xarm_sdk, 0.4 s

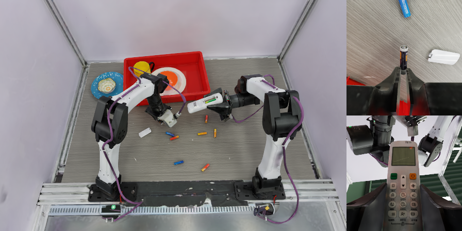R 307 -100 215, -16 98 -10, -99 -16 0, 47. L 327 122 58, -22 -16 -96, -71 70 4, 9. Camera -176 18 947, 50 3 -86, -1 -100 -4
right.set_servo_cartesian([307.0, -100.4, 215.4, 179.7, 84.2, -81.4])
right.set_gripper_position(452)
left.set_servo_cartesian([327.4, 122.4, 57.6, 177.6, -15.6, -133.9])
left.set_gripper_position(91)

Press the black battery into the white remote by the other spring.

right.set_servo_cartesian([306.9, -100.4, 215.1, 179.7, 84.2, -81.3])
right.set_gripper_position(348)
left.set_servo_cartesian([302.0, 158.0, 112.5, 170.7, -10.5, -114.4])
left.set_gripper_position(0)
